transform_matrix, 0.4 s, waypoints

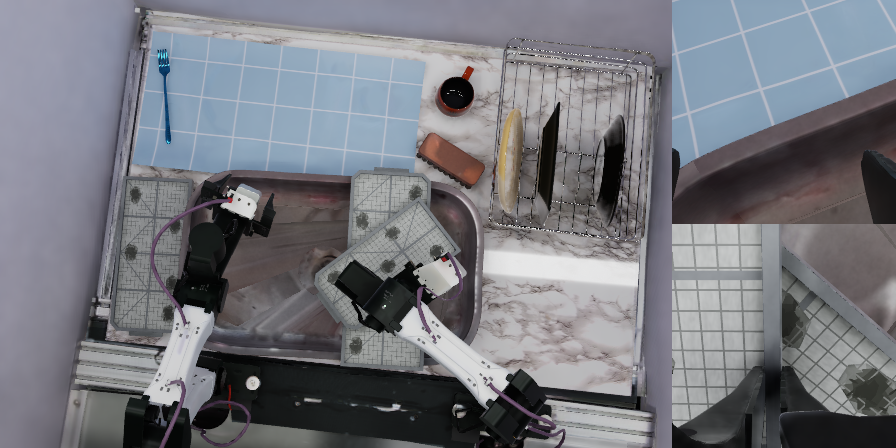R 225 -68 149, 38 -36 -85, -72 -69 -3, 7. L 379 254 181, 93 -24 -27, -27 -96 -10, 86. Camera 148 55 1505, 14 2 -99, 13 -99 0
right matrix: 0.581 -0.719 0.381 0.225 -0.623 -0.694 -0.361 -0.068 0.524 -0.028 -0.851 0.149; gripper: 0.007
left matrix: 0.235 -0.273 0.933 0.379 -0.172 -0.956 -0.236 0.254 0.957 -0.105 -0.272 0.181; gripper: 0.086

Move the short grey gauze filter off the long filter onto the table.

right matrix: 0.552 -0.716 0.428 0.220 -0.649 -0.691 -0.319 -0.071 0.524 -0.102 -0.845 0.177; gripper: 0.000
left matrix: 0.235 -0.273 0.933 0.379 -0.172 -0.956 -0.237 0.254 0.957 -0.105 -0.271 0.181
